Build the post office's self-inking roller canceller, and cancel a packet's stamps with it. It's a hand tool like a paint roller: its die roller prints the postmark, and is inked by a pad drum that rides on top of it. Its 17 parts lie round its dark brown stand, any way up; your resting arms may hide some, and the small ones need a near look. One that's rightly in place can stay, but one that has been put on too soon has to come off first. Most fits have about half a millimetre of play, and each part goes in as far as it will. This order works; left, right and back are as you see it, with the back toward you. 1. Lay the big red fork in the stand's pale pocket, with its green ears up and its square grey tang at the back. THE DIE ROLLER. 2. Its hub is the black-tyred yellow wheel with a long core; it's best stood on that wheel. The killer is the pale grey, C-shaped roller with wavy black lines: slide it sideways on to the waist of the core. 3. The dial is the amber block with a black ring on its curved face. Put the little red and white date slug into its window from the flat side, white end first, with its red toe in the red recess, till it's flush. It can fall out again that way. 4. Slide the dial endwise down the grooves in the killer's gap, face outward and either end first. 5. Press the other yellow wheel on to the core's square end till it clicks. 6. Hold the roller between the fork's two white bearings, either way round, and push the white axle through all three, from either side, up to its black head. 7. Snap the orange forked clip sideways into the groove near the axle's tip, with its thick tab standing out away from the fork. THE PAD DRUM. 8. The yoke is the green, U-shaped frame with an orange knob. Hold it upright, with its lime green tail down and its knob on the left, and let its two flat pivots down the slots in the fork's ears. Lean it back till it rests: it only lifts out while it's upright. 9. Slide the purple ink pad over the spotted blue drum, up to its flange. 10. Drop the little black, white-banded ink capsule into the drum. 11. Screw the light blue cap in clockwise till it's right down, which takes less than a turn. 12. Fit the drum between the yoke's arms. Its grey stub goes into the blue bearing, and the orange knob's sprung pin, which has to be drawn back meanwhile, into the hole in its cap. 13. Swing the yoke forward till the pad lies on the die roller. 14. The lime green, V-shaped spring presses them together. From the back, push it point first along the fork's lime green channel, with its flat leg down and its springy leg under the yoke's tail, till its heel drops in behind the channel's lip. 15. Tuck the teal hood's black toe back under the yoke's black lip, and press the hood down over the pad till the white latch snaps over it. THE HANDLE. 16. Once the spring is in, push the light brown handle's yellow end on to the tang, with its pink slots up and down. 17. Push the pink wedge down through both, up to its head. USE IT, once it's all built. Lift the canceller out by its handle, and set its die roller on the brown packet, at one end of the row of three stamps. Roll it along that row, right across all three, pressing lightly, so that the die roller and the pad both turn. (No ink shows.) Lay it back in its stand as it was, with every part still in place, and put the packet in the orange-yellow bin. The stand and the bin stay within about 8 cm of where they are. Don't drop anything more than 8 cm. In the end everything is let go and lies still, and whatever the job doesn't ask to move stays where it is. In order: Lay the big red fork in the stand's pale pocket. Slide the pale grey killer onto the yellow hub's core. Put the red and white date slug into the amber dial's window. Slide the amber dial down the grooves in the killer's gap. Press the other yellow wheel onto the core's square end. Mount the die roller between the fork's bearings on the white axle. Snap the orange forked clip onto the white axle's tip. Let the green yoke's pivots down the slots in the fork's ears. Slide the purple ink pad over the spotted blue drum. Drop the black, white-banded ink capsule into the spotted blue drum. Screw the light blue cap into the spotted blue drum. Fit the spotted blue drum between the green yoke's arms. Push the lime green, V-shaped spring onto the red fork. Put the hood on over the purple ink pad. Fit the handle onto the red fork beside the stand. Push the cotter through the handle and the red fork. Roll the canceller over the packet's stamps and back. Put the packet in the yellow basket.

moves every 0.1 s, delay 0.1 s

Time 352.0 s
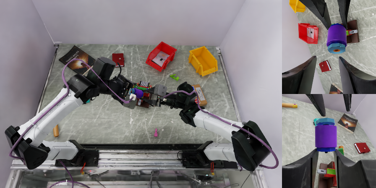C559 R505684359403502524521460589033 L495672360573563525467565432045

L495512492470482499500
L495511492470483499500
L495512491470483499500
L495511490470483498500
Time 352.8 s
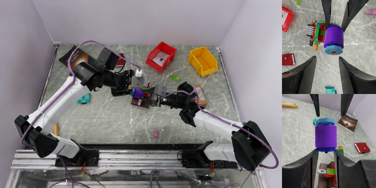C559 R505684359403502524521460589033 L495674360569570518498527404045

L497507488469484496500
L497507487469484496500
L497506488469484496500
L498505487469484496500
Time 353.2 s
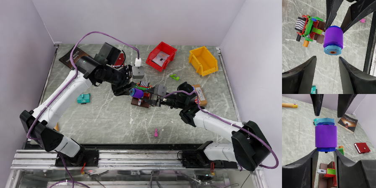C559 R505684359403502524521460589033 L494674360568572513515504401045

L498505487469484496500
L498504487469484496500
L499503487469484496500
L499502487469484495500
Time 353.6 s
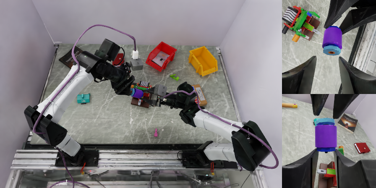C559 R505684359403502524521460589033 L494675360568572508531481407045

L499502487469484495500
L499502487469483495500
L500501488469484495500
L500500488469484495500
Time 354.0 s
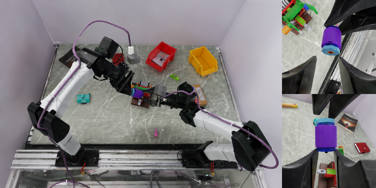C559 R505684359403502524521460589033 L494675359570572503545460421045

L500499489469484495500
L500499489469484495500
L500498489469484494500
L501498489470484494500
